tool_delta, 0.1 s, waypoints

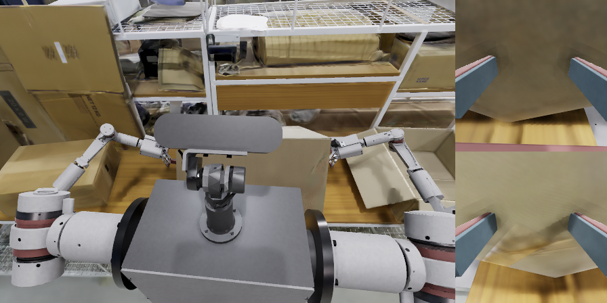R 326 721 692, -91 41 7, 5 -7 100, 77. L -201 724 710, 91 41 0, -3 7 -100, 76. Base. Head 0 47. Camera 981, -2 70 71, 100 3 0

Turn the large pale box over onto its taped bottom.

R495498502497498495495 L495502502503498505496 B500500499 E500497
